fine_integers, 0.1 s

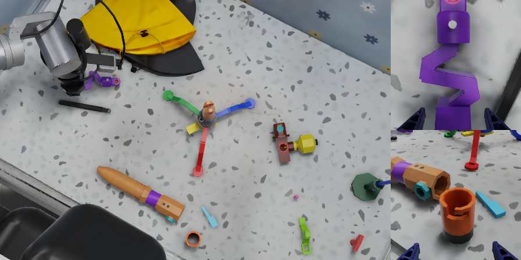R 106 -148 49, 78 56 -27, 59 -81 0, 64. L 367 342 50, 0 0 -100, -84 -54 0, 53. Camera 191 -101 1317, 16 9 -98, 48 -87 0
10622,-14812,4940,-21337,-6878,-16185,6413,36681,34175,5028,27521,-15073,55,5296

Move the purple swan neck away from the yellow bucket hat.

10638,-14801,4935,-21345,-6894,-16182,6438,36777,34167,4322,27518,-15107,81,5354
